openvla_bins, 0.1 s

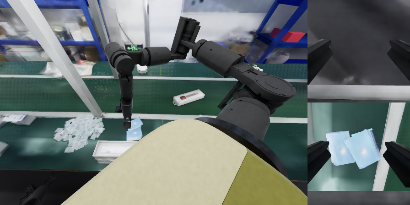R -138 97 577, -15 62 77, -7 -79 61, 75. L -654 473 627, -48 5 87, 72 -54 43, 78. Base. Head -42 49. Camera 609, 0 -66 -75

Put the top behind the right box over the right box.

139 110 145 131 127 125 255 128 128 128 128 128 128 255 128 128 128 128 128
